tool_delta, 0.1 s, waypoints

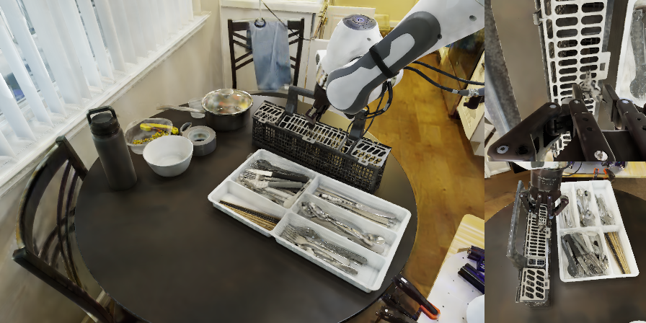R 208 547 836, -10 94 33, -64 20 -74, 26. Camera 742, -1 64 76, 100 1 0

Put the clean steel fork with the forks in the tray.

R498502443499500500474
